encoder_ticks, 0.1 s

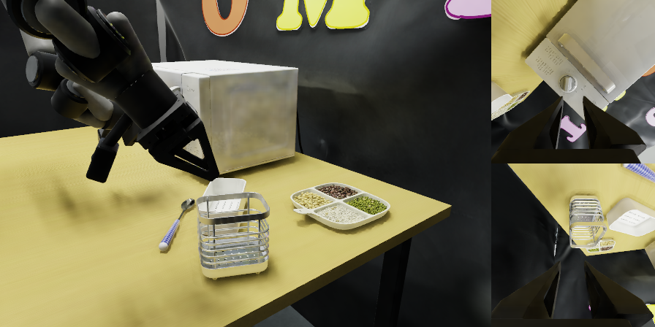R joints -81 82 -103 -121 -68 0 -40, 380 -305 176, 57 -21 -79, 35 94 1, 39. L joints -81 17 -116 -103 -95 3 -89, 459 49 160, 93 26 -25, -1 72 70, 33. Camera 176 -694 332, 53 78 -33, 83 -56 0
1122,2986,875,672,1276,2049,1590,39,1122,2243,733,880,972,2081,1036,33

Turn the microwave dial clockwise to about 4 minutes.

1122,2986,875,672,1276,2049,1590,40,1119,2263,740,858,962,2083,1027,34
